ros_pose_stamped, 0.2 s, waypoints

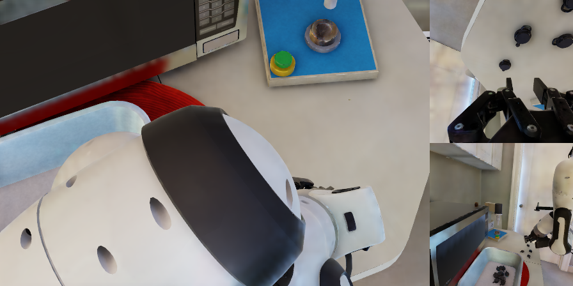R 472 -191 63, 36 -52 -77, 81 58 -1, 37. Camera 162 90 954, 45 -14 -88, -31 -95 0
pose: {position: {x: 0.4717, y: -0.1914, z: 0.0631}, orientation: {x: 0.427, y: 0.839, z: -0.159, w: 0.298}}
gripper: {position: 0.0372}

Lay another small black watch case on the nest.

pose: {position: {x: 0.4672, y: -0.2061, z: 0.0551}, orientation: {x: 0.445, y: 0.828, z: -0.163, w: 0.298}}
gripper: {position: 0.0368}
